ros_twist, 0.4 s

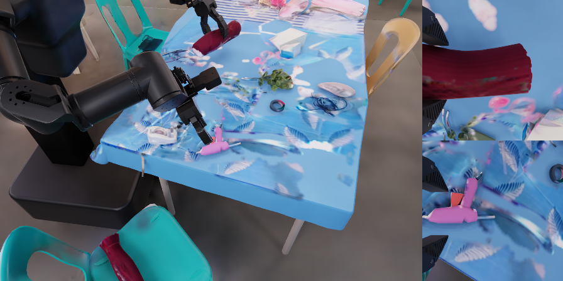R 522 -205 102, 30 20 -93, 47 -88 -4, 66. L 485 358 105, 43 -20 -88, 76 -45 47, 77. Camera 653 -825 817, -12 63 -76, 99 16 -2

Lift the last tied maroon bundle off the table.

right_twist: {linear: {x: 0.000, y: 0.000, z: 0.000}, angular: {x: 0.00, y: 0.00, z: 0.00}}
right_gripper: {position: 0.066}
left_twist: {linear: {x: 0.033, y: -0.267, z: -0.019}, angular: {x: 0.00, y: -0.01, z: -0.86}}
left_gripper: {position: 0.036}
